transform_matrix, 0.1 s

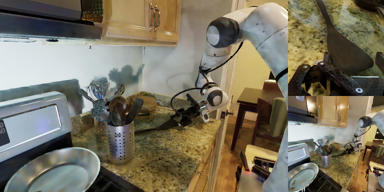R 523 -247 30, 71 53 -46, 65 -74 16, 80. Camera 146 574 466, 56 -77 -29, -81 -59 1
matrix: 0.260 0.652 0.712 0.523 0.413 -0.742 0.528 -0.247 0.873 0.157 -0.462 0.030; gripper: 0.080

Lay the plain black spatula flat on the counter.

matrix: 0.263 0.659 0.705 0.515 0.419 -0.736 0.531 -0.251 0.869 0.155 -0.470 0.038; gripper: 0.088
